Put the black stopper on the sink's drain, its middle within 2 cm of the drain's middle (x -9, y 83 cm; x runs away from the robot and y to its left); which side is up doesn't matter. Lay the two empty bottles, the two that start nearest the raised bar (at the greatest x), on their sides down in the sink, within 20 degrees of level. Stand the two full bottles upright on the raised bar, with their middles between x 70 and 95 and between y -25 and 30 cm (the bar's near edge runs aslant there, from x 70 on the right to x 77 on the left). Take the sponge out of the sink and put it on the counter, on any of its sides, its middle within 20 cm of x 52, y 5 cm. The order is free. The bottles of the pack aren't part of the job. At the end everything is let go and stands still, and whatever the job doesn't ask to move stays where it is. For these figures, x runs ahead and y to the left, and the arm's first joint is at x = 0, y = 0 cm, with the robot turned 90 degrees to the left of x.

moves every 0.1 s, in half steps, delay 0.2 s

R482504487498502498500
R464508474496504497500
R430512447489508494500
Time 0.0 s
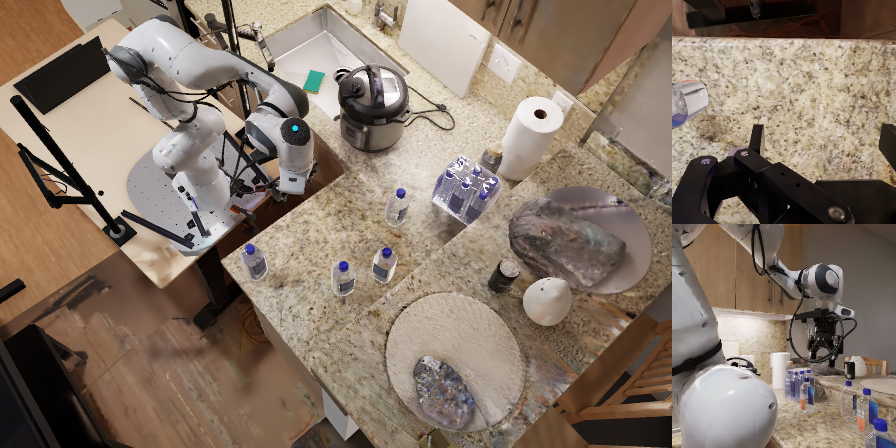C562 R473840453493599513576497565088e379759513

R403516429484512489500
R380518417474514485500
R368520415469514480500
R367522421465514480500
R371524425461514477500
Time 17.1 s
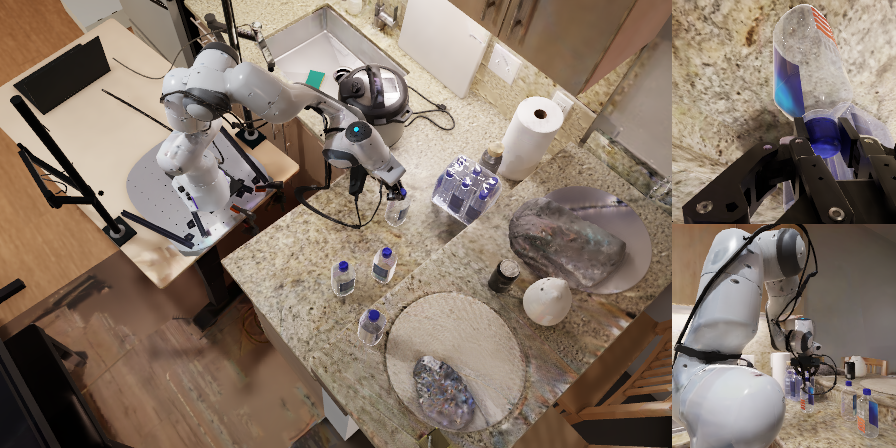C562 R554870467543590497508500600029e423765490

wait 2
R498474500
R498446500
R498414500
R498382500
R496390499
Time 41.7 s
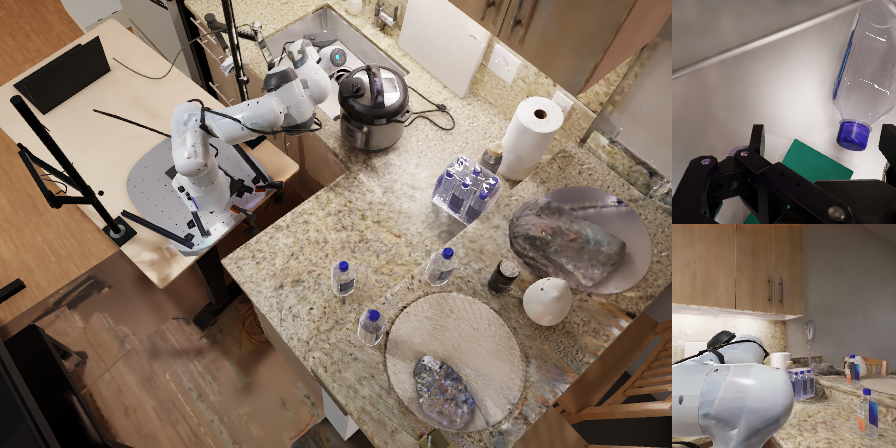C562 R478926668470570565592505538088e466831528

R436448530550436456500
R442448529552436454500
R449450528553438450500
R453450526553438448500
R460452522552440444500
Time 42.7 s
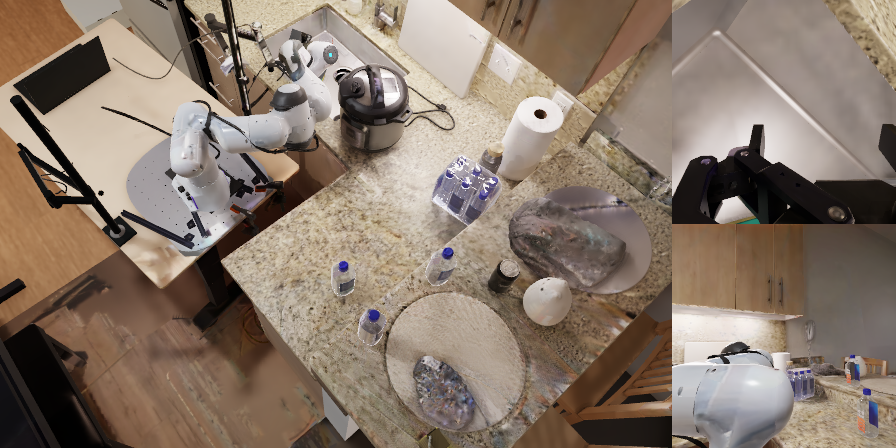C562 R458918673454561565520436574088e469841522

R516472489524442429500e500452502
R527476482518444428500e497436506
R541480476510444427500
R547488472503444425500
R554494471496446426500
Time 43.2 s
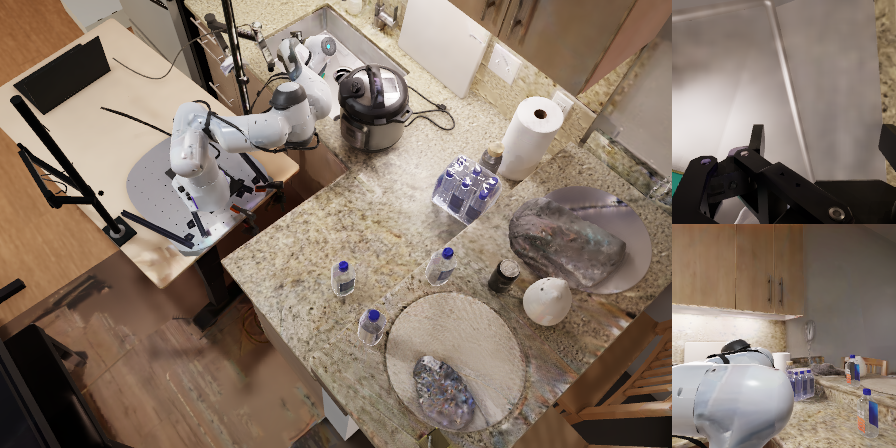C562 R458917671456568558473428564088e469839522

R560498472492446428500
R565502475488448429500
R569502475483448430500
R573506478481450434500
R572506480478450437500
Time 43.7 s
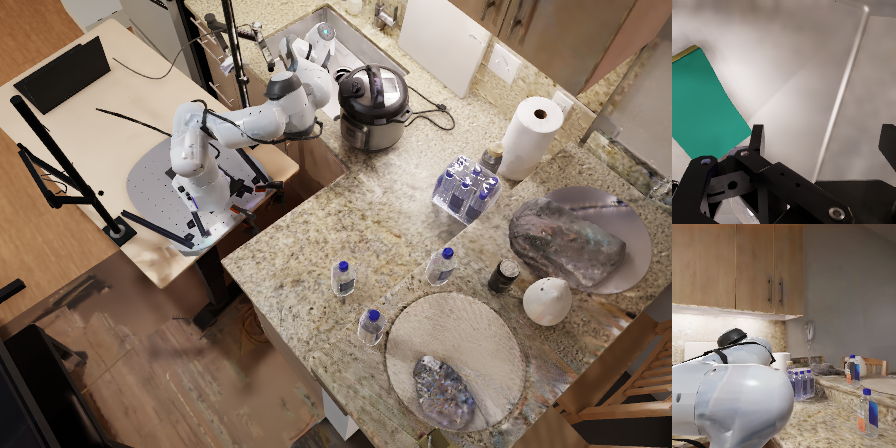C562 R466921662469585542430450551088e467829524

R569508485479454444500
R564510491480460450500e464454557
R553512501484468461500e469468553
R543514507489474468500
R530504515496480477500
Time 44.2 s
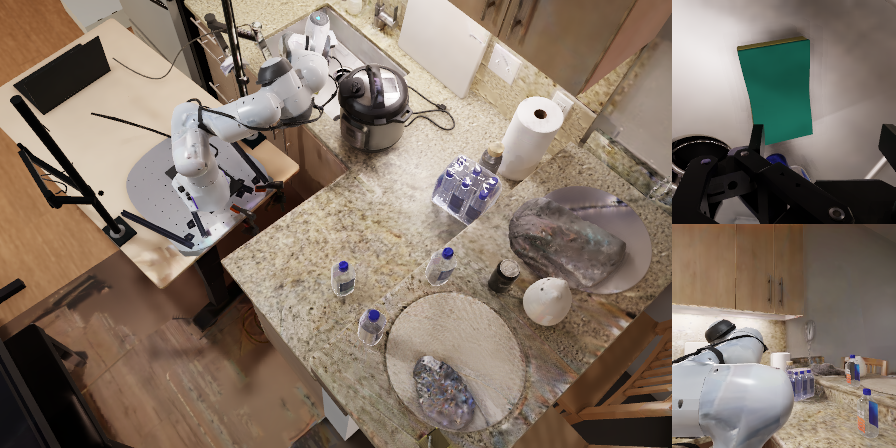C562 R478928654490597520408483535088e464821531

R519494519501484484500
R513486520502488488500
R510480522504490490500
R508480522504490490500
R506480523504490490500
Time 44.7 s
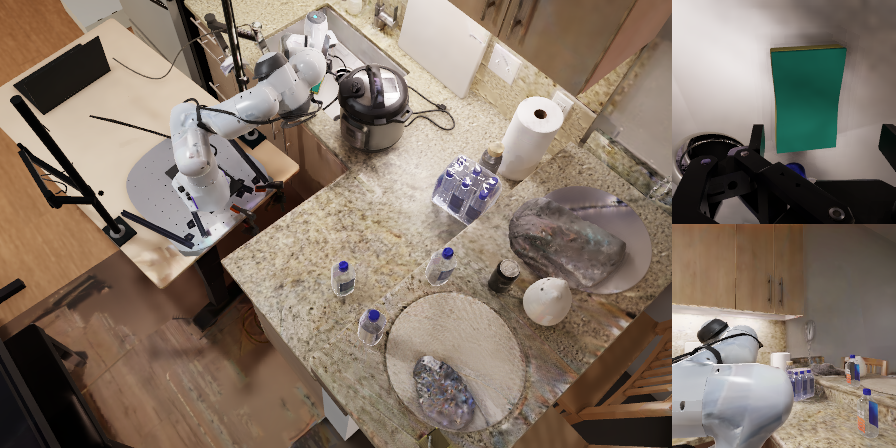C562 R481931653495599516405490531088e462820535

R505482521503492492500
R502488514503494494500
R503496509
hold
R502504500
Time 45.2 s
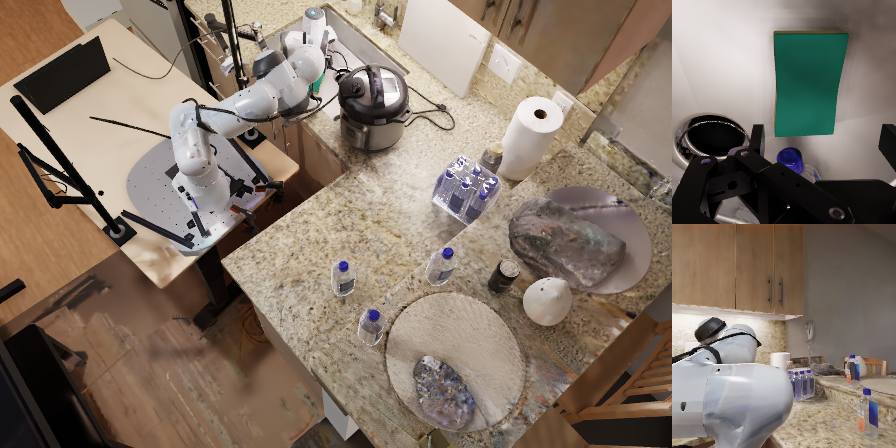C562 R481928656498599517404494526088e461819536

hold
hold
hold
hold
hold
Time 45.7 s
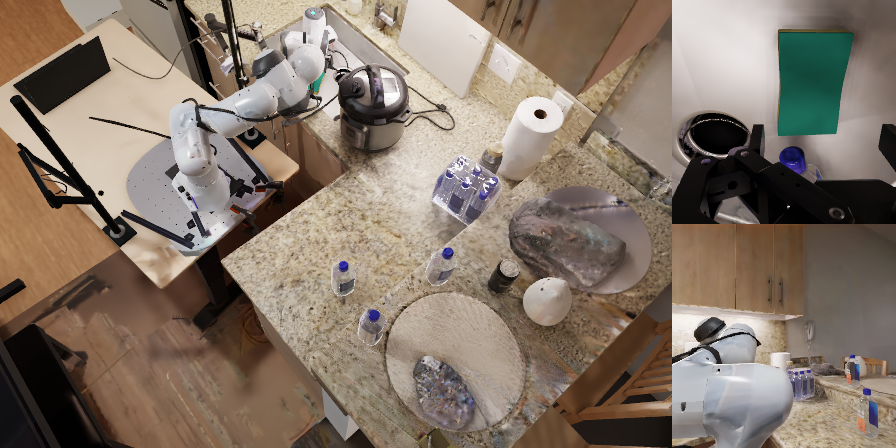C562 R482928655499598517404494526088e461819536

hold
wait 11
Re515524484
Re525548472
Re533572461
R499504496499504504500e528566468
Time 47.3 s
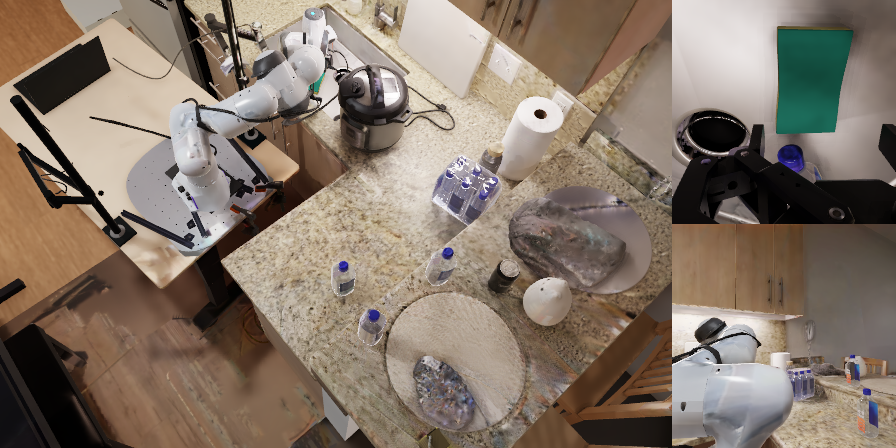C562 R482928656499598518403495525088e461820535

R500506498499506504500
R502506500
R504500503
R503492505
R505490505
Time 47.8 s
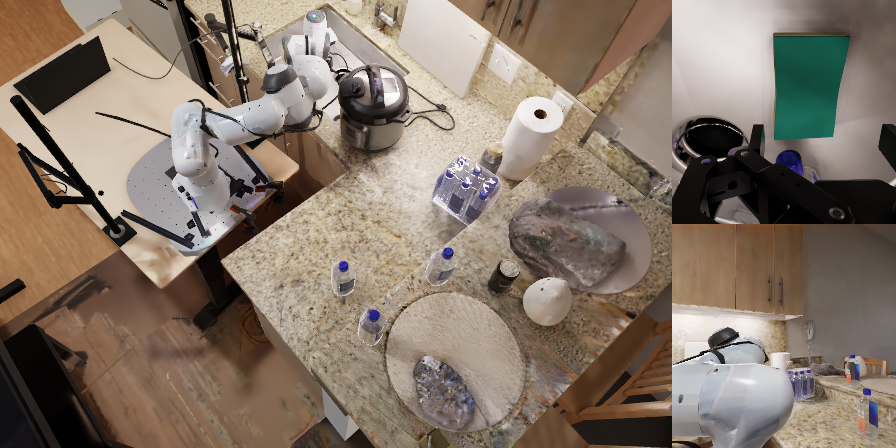C562 R481929655497598519404492526088e465829530

R506494503
R504498501
hold
hold
hold
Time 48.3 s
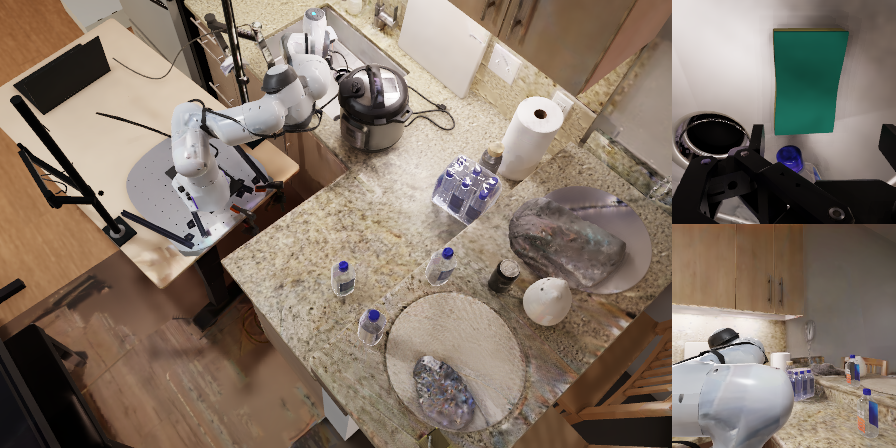C562 R481928656498598518404493527088e465829531

R502502498
R505502497
R506530503
R509558510
R505580517
R500590526
R497586530506500503500
R497576530508500503500
